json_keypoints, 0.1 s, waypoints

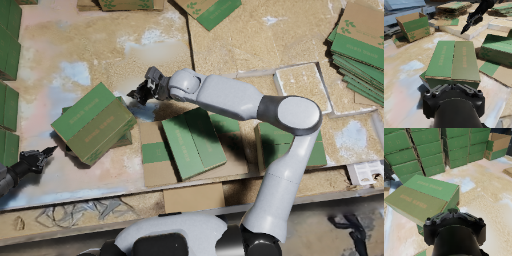R 559 128 217, 27 72 -64, 90 -42 -9, 0. L 390 393 224, 59 -49 -64, -69 -72 -8, 0. Camera 112 -58 1208, 28 -4 -96, -13 -99 0
{"right": {"points": [527.0, 42.1, 294.7, 550.3, 132.1, 218.2, 568.4, 123.8, 216.5]}, "left": {"points": [319.0, 452.5, 300.2, 382.8, 386.1, 222.7, 396.6, 400.5, 224.3]}}

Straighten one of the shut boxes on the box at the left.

{"right": {"points": [532.9, 47.8, 295.1, 555.2, 138.8, 219.4, 573.2, 130.4, 217.2]}, "left": {"points": [320.0, 452.4, 300.0, 384.5, 386.2, 222.8, 398.1, 400.8, 224.3]}}
